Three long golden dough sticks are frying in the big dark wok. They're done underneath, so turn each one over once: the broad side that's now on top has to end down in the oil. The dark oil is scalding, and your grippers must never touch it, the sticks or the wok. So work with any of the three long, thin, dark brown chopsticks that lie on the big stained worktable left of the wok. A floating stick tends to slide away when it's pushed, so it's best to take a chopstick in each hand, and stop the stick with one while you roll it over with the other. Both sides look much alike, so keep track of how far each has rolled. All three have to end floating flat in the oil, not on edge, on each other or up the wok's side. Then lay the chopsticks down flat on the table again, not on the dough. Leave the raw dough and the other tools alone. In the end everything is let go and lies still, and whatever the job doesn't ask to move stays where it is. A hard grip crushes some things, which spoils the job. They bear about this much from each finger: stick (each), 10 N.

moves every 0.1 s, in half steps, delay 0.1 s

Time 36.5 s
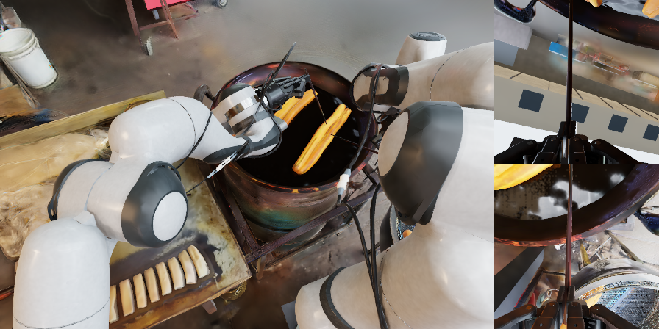C557 R604685375507599486588500547007e563562285 L552660430580504559443532575007e455605300

L494506500
L492506502
L494506502
L494504502
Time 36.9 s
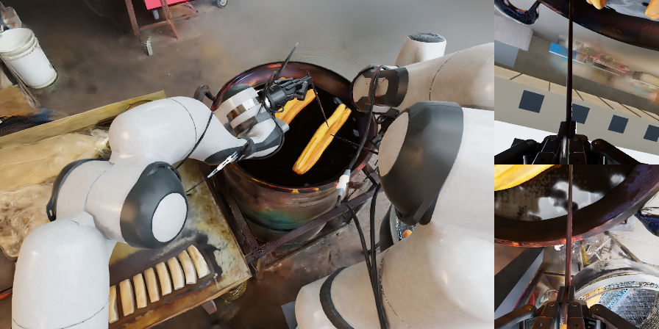C557 R603686375507599486588500548007e563562285 L553661429580505559443532575007e455604299

L496502502
hold
hold
hold
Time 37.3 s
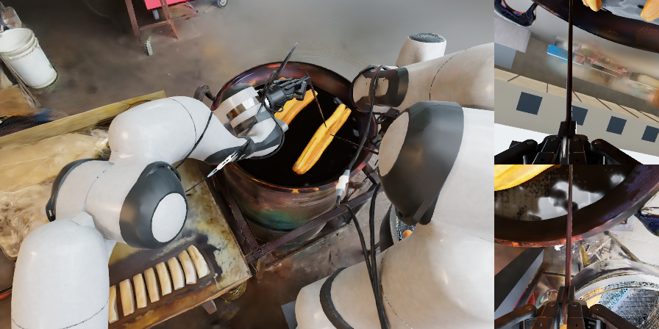C557 R603686375507599486588500548007e563562285 L552661430580506560441532574007e455603299

hold
hold
R526502503 L485508523
R550506507496500498494 L467516548
R556530501 L463542552
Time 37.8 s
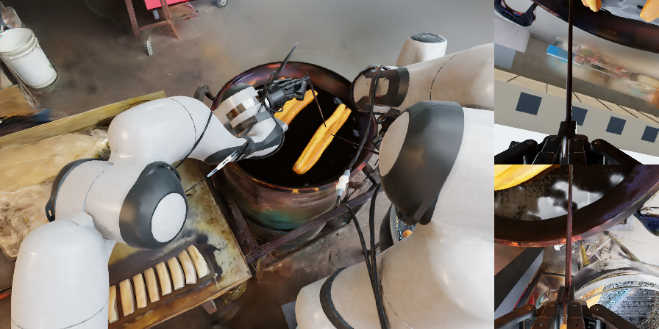C557 R604686375507599486588500548007e564562285 L551661430579506560441532574007e455604299

R552552499 L467566550
R534568506 L488576535
R513578513 L507574522498504496492
R495572520 L517550517500504496492
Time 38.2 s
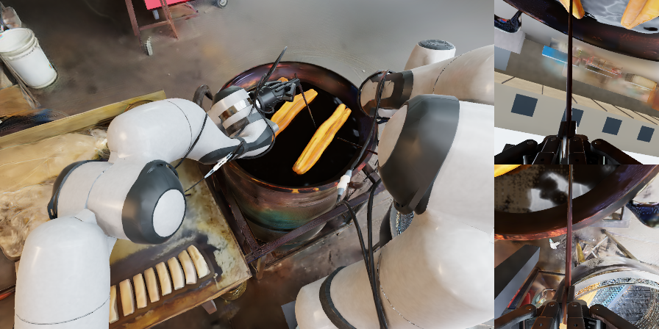C557 R610690374509599486588499548007e564563288 L545669434578508562439532573007e454607301

R485562525 L519526515502504498492
R476546531 L519508513504504498492
R472534533 L521502511504504498492
R468526536 L524504505504504498492
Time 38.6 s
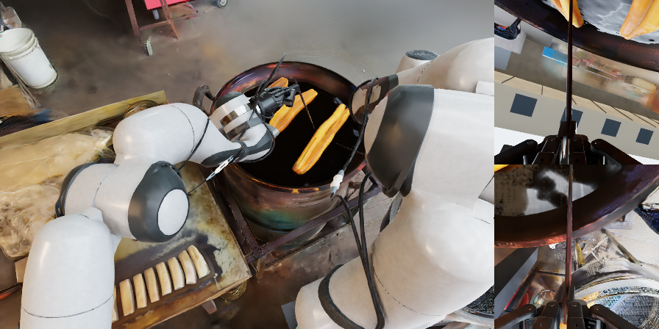C557 R608697375510598485587499549007e562564293 L546673434578508562439533572007e454610303

R468520538 L528508502504504498492
R484512529498506502494 L532508498
R503504516498506502494 L536508494
R522492503498508502494 L535504492
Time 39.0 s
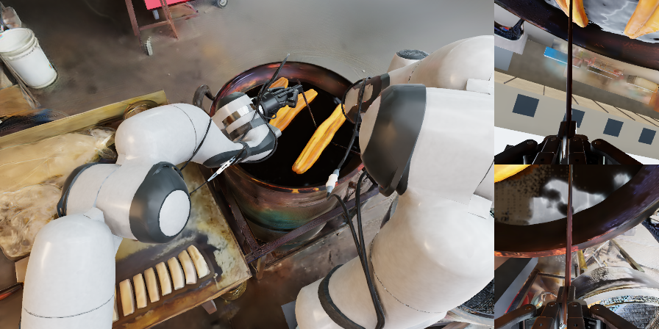C557 R604698378509599486587499550007e562565295 L548673433579508561440532573007e455610302

R532480496498508502494 L535500490
R535470492496506502494 L526496493
R529460490 L518494499
R510454499 L508498504
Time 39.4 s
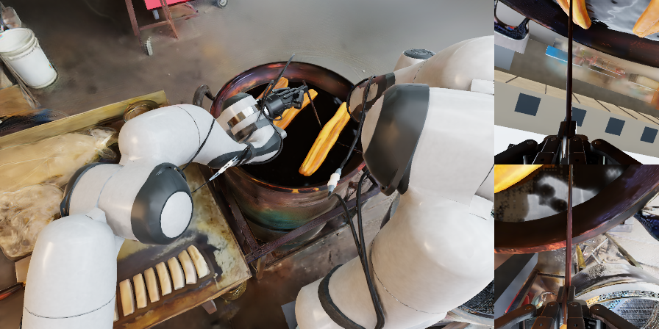C557 R608696377509599486588499548007e562565294 L552672431579507560441532574007e456610302

R493452510 L500500508
R471460524 L495506512
R454470536 L489510515
R446478539 L481512523
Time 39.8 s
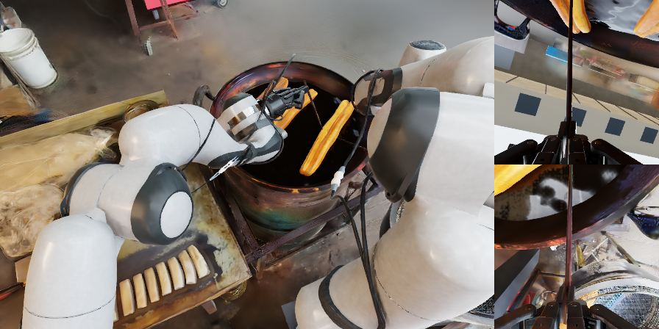C557 R607691378509599486588499548007e562564291 L552672431579507561441532574007e456610302

R448484537 L474514527
R454488534496504500494 L466512536
R460492530496506502494 L460512542
R469494526494506502494 L459506546
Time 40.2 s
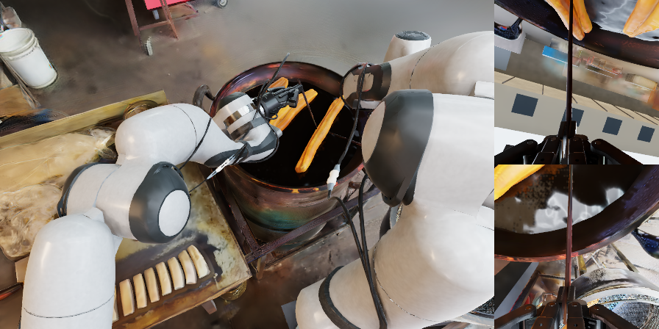C557 R600689383510599487587498550007e561564292 L547673434578508562439531573007e455610302

R473494523494506502494 L459500550500506496492
R487482511494506502494 L476468541500506496492
R502472502494506504494 L490440530500506496492
R459472514496508504494 L466432532492484496492
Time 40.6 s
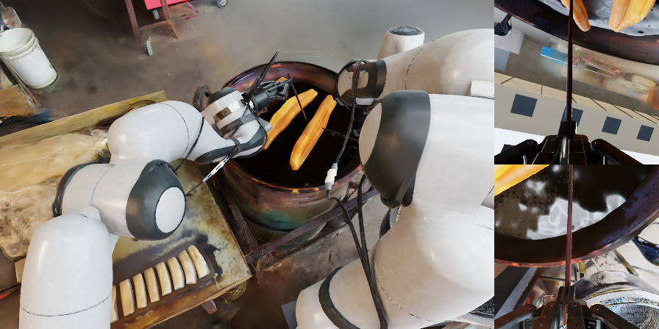C557 R598687385510599487587498550007e560564292 L540670439578507562439531573007e452610303

R412474529498510504494 L434434534484464497492
R367482543498512504494 L387454544476448499492
R339492549498510506494 L359468544476444499492
R333500553496510506494 L339486545480452499492
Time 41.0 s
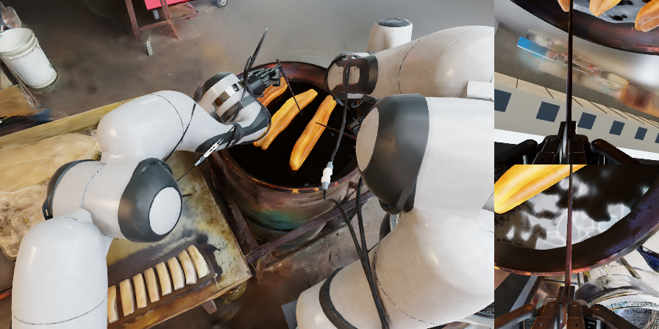C557 R584684390509599488588497548007e558564291 L526660446561513578424538553007e451605301

R339504553496510506494 L327500551486460501492
R347510556494510504494 L321510556490470499492
R350516560494508504494 L323516558494478500492
R350524562492508502494 L361512548496486498492
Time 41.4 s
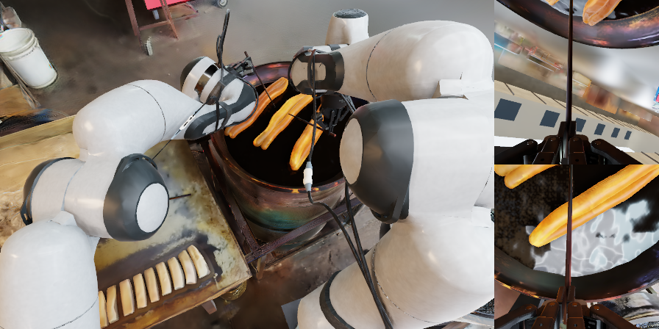C557 R563682395508599491588498547007e555564293 L503660452546519587416540536007e447602300

R346528564492508502494 L402508539498494498492
R375528555490508501494 L455508524
R403526545490506501494 L491508516
R444522531490506501494 L509508511
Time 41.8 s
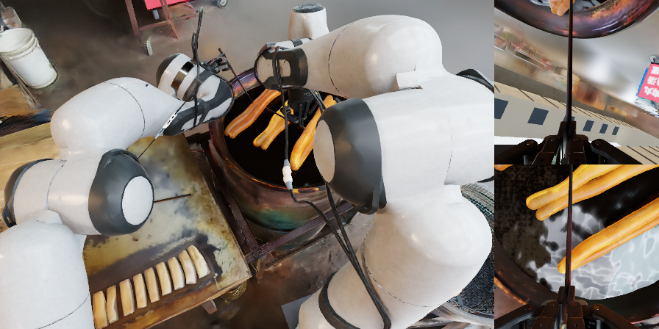C557 R542683402508599491589497546007e549566299 L485660457541520589413539531007e441602300

R471520520490508503494 L513508511498504496492
R483516511490508503494 L511508511
R486516507490508503494 L509508511
R488516505492508504494 L507508512
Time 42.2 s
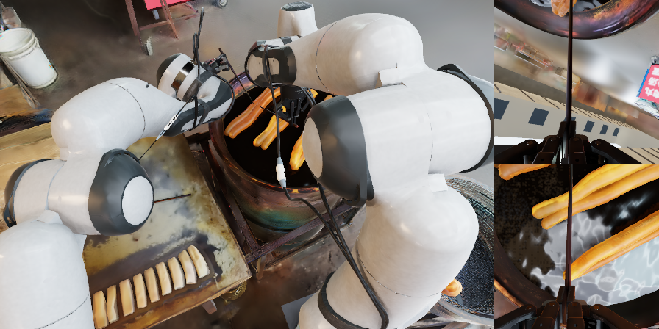C557 R539684405508599491588497546007e547568302 L486661456542521589414540531007e442602300

R488516505492506504494 L503504512
R489516509492506504494 L501498512
R493514510494504502494 L499496510
R496508508 L500496506
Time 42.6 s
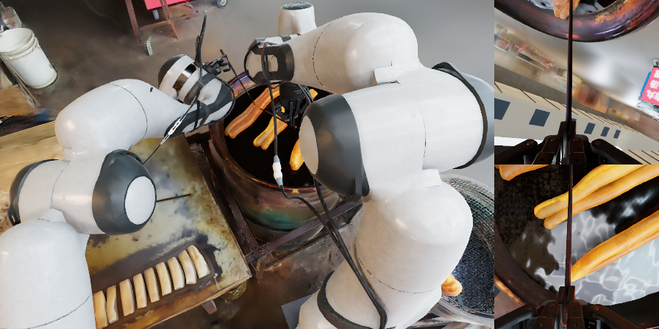C557 R538685405507599487590500544007e546569304 L487662457543521588415541532007e442604301

R496502504 L500496504
R496498500
R498494496
R500494494
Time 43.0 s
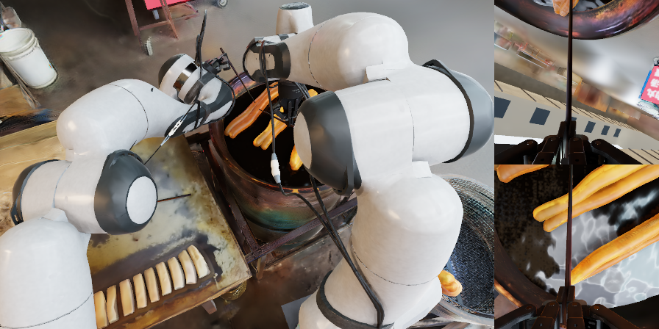C557 R537686406507599486590500544007e545570306 L487661458543520588415541532007e442604302

R500494494
R500496494
R500496494
R500496494
R500496494
R500496494
R500496494
R500498494
R500500494
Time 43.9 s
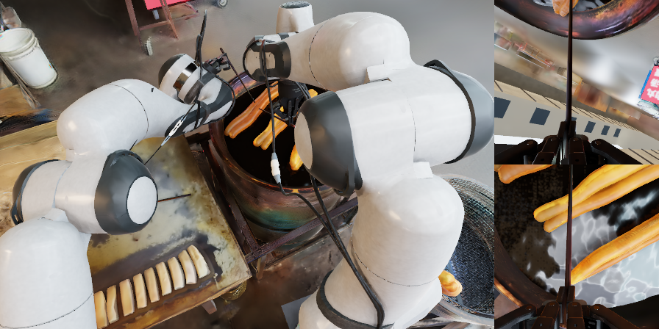C557 R537686406506599486590500543007e545570306 L487661458543520588415541532007e442604302

R500502494
R500502494
hold
hold
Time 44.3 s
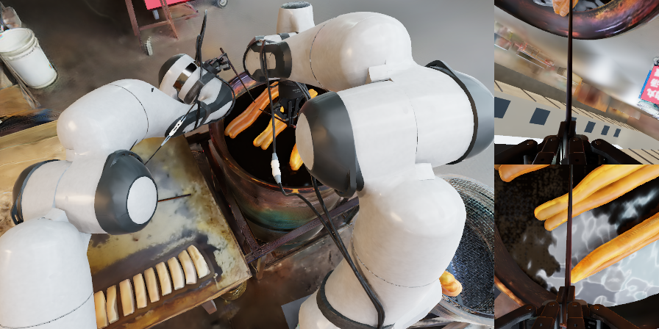C557 R537686405506599486590500543007e545570305 L487661458543520588415541532007e442604302

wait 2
R500502504
R542494492502496500494 L531500488502508500493
R585486483502494500494 L561500479506514500493
R624478473504490500494 L588498471508522498493
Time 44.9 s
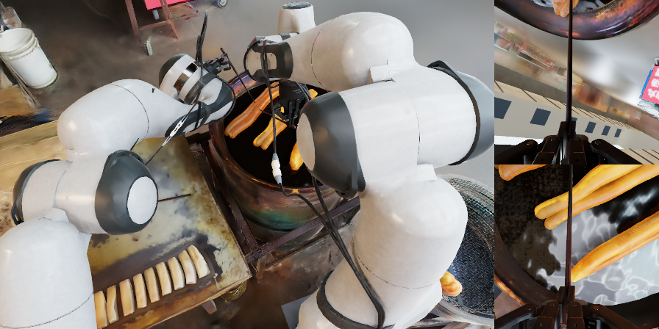C557 R540685404506599485590501543007e547569304 L489661458544520588415540534007e443604302

R648472468504486500494 L602498464508526498493
R650474464506484500494 L602496462508526498493
R646482462506484500494 L598496461510526499493
R640488462506484498494 L596494463510524499493
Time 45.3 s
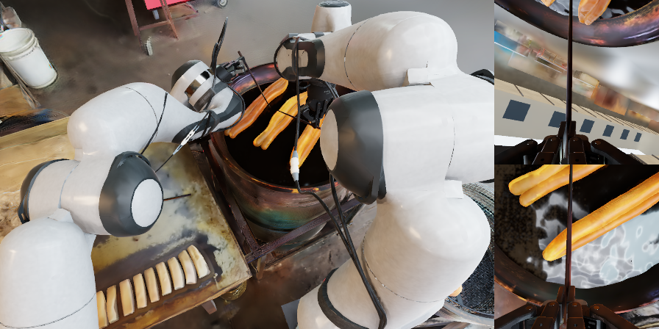C557 R559682400505599486589502546007e552566299 L503662454554517582420539545007e445604301

R638494464504484498494 L596494463510524497493
R638494466504482498494 L596494465510524497493
R640494468504482498494 L598496465510526497493
R644492470504484498494 L598496467508526496493
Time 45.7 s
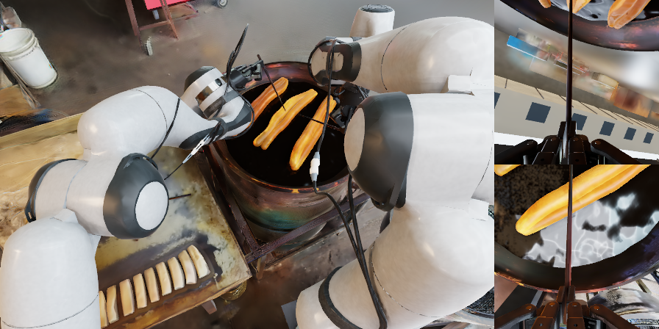C557 R579681394504599488586502551007e558564294 L518661448564513576426536557007e447604301

R644492470504484496494 L596498469508526496493
R628512475504484496494 L584504475508520496493
R609532478504486496494 L571510482508518496493
R575554486502488496494 L544536494508510496493
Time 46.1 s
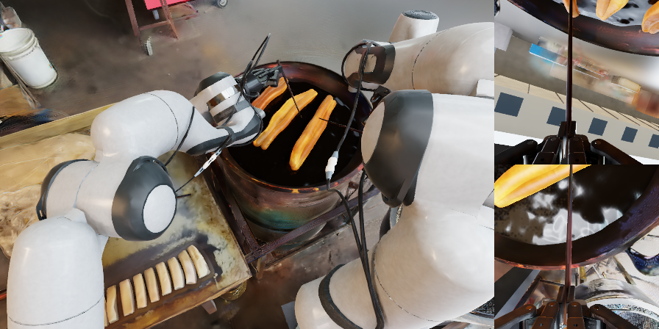C557 R599681389504599490584502555007e561564292 L533662442574511567434535567007e450606301

R548570493500490496494 L524560505506504496493
R524566505498492496494 L514564509506500496493
R509558517498494496494 L516556509508500496493
R496538528498494496494 L520530507508498496493
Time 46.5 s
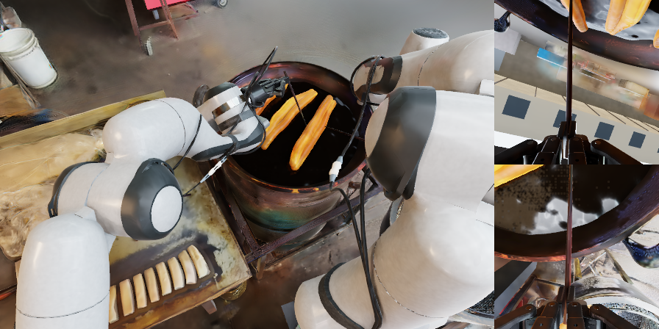C557 R605689385505599491582501557007e562564293 L538673439577512563437535570007e452610303

R486522535 L524506505508496496493
R478504539 L522490505508496496493
R476492541 L516488507508494496492
R472488544 L503490512508494496493
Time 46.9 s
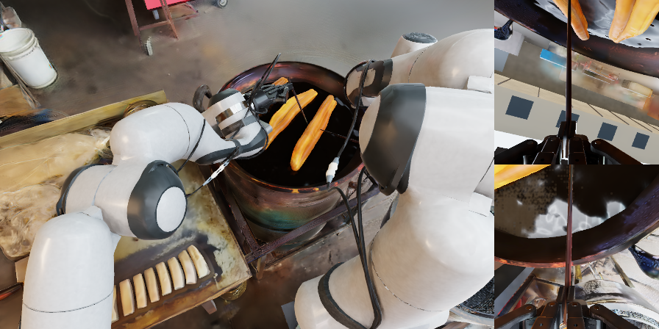C557 R602691387505599490581501559007e562565295 L541675438578511562439535571007e453613304

R469486546 L491490518508494496493
R466486544 L466490530506494496493
R464488542 L446490543506494496493
R462492542 L435486548506494496493
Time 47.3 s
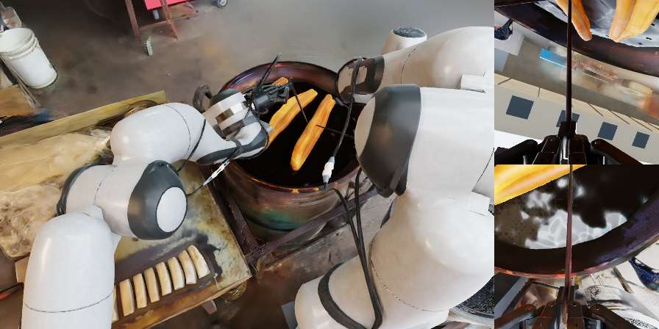C557 R596689391506599492581500559007e560565296 L540675439577511563438535570007e452613304

R462496540 L435482547506496496493
R486480527 L456452536504498496493
R509464517 L475422525504498494493
R467464524496510500494 L461412526498482496493
